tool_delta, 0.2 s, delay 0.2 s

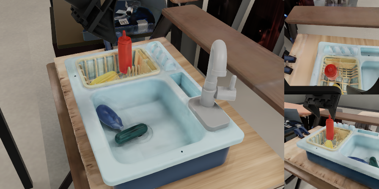R -84 295 586, 67 66 34, 46 0 -89, 60. Camera 460, 0 63 78, 100 1 0

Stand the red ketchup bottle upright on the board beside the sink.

R499498547500501499501
